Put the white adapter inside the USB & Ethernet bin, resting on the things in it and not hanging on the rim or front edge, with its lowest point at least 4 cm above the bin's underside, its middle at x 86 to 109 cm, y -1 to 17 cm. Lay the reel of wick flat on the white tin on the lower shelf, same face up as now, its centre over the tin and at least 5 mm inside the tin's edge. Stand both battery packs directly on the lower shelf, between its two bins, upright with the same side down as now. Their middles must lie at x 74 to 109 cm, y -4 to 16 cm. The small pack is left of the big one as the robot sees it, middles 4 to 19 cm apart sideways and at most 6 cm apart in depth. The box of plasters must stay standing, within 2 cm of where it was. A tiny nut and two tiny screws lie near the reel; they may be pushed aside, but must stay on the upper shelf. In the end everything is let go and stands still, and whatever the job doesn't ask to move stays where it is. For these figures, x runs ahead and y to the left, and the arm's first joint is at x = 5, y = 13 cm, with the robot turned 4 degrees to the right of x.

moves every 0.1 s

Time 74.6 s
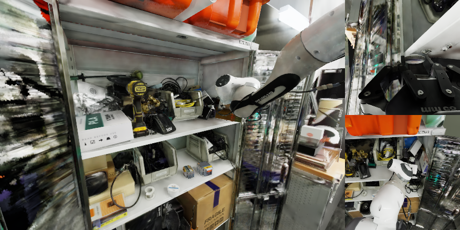C513 R600554456551564557426499567042e604479311

R500500498499501500460
R500500498499501500460
R500500499
hold
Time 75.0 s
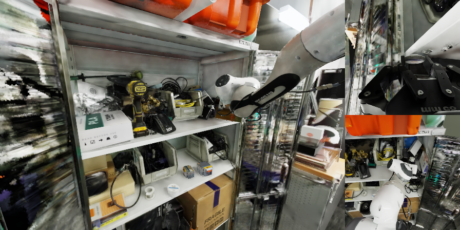C513 R600554456552564557426500567042e604479311

hold
hold
R498499498
R496497497
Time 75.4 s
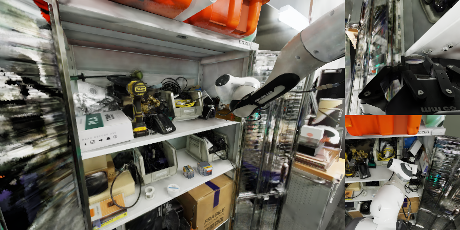C513 R600554455552564556427499568042e604479311

R492494494
R489490491
R490489490
R492489490
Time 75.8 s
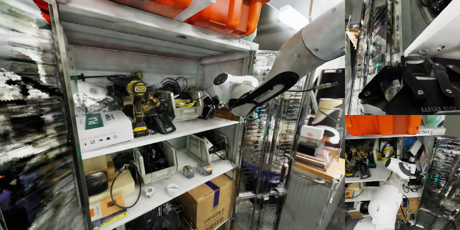C513 R597552454552565556427500568042e604479310

R496492492
R499495494
R501498495
R501498495
R501498495
R501498495
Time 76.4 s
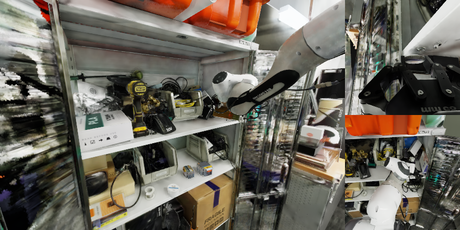C513 R597551453552565556427499568042e604478309

R501498496
R500499496
R500499498
hold
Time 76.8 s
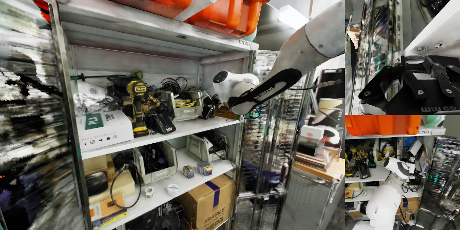C513 R597551452552565556427500568042e604478308

hold
hold
hold
hold
hold
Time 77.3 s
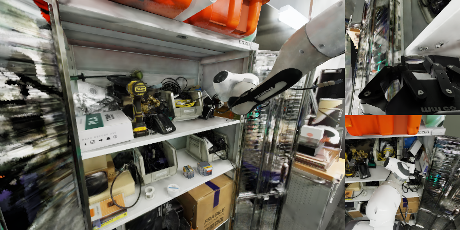C513 R597550452552565556426500568042e604478308

R499501502
R499501502
R499501502
R499501502
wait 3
R494495494
R488488486
R481482474
R479478463500500500490
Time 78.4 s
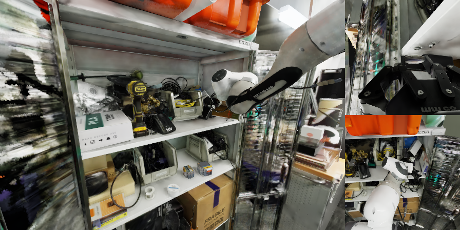C513 R593548450550564557425499566042e604477306

R480477457
R483482450500501500490
R487489446500500500490
R489494443
